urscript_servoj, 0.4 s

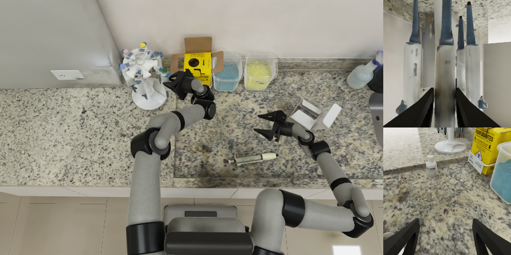R joints -8 76 -25 -102 50 -19 -55, 441 -224 136, 32 89 -31, 94 -34 0, 59. L joints -92 -1 -111 -64 -30 43 -87, 567 138 252, 39 81 -44, -90 44 1, 24. Camera 15 27 1242, 35 2 -94, 1 -100 -1
servoj([-0.1381, 1.3220, -0.4330, -1.7883, 0.8649, -0.3282, -0.9574]) # right
rq_move(86) # right
servoj([-1.6025, -0.0119, -1.9300, -1.1182, -0.5282, 0.7576, -1.5249]) # left
rq_move(186) # left

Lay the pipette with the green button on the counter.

servoj([-1.6503, -0.0601, -1.9661, -1.1220, -0.4632, 0.7860, -1.5181]) # left
rq_move(213) # left
